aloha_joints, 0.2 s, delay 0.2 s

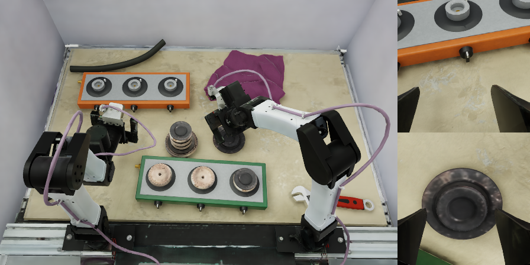R joints 34 108 70 -24 1 0, 344 -78 37, 38 25 -89, 54 -84 0, 87. L joints -2 96 14 71 6 5, 369 278 67, 97 -14 -22, -15 -99 -7, 88. Camera -175 32 962, 49 -1 -87, 1 -100 1
[-0.029, 1.679, 0.236, 1.232, 0.106, 0.090, 1.00, 0.592, 1.893, 1.217, -0.421, 0.009, 0.006, 0.98]

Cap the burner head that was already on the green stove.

[-0.029, 1.679, 0.236, 1.232, 0.106, 0.090, 1.00, 0.590, 1.900, 1.199, -0.392, 0.009, 0.006, 0.99]
